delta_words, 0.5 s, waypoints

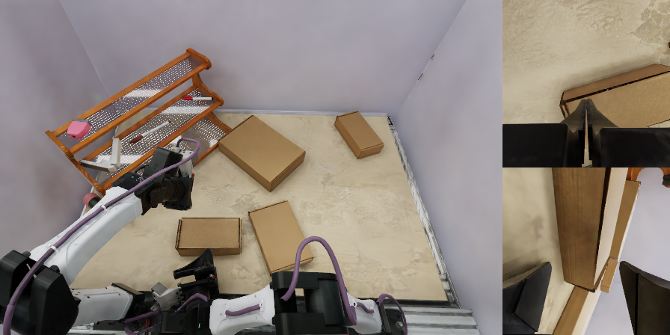R -116 807 228, -21 39 90, -6 -92 39, 77. L -178 738 379, 23 86 46, 96 -14 -23, 0. Camera 856, 0 83 56, 100 0 0

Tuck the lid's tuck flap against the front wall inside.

R right 2 up 19 near 1 tipaway 2 tipleft 1 open 1 L left 33 down 20 near 23 tipnear 5 ccw 12
